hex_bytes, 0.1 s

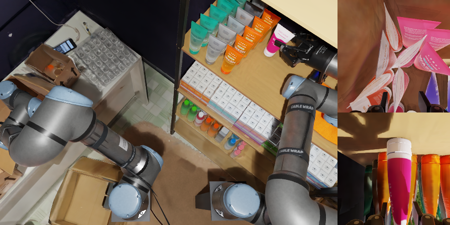R 377 803 511, -69 31 66, -68 4 -73, 38. L -613 1314 351, 0 98 -22, -98 5 20, 45. Camera 1463, 1 95 31, 100 -1 0

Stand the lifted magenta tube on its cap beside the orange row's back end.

80B8047BC8008008009567FA7FE7FE7E58097FAF44
